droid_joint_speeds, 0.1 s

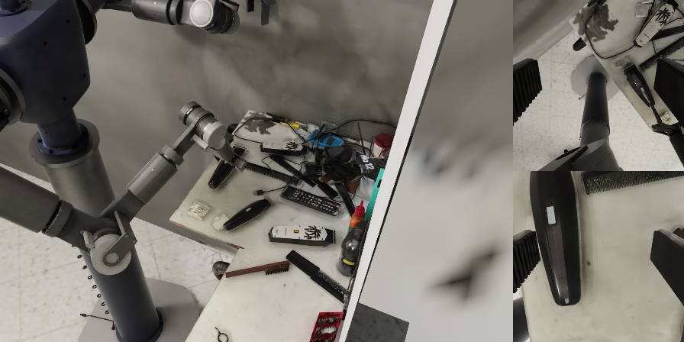R joints -44 99 44 -81 38 92 -11, 444 106 87, 13 43 -89, 93 -37 -4, 75. L joints -5 104 55 80 84 -147 -157, 459 387 404, -1 -1 -100, 67 -74 0, 75. Camera 732 -804 1057, -16 67 -72, 97 23 0

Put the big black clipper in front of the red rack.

[0.08, 0.15, -0.17, 0.10, 0.04, -0.15, -0.08, 0.00, 0.00, 0.00, 0.00, 0.00, 0.00, 0.00, 0.00, 0.00]
